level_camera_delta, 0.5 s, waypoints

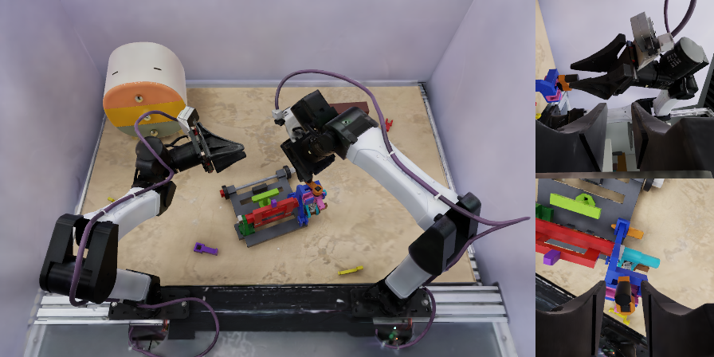R 97 751 439, -27 91 31, 77 1 63, 37. L -65 681 456, 92 -9 39, -9 -100 -2, 25. Camera 966, 0 87 49, 100 0 0

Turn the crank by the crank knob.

R507510489494502493499 L500500500500500500501
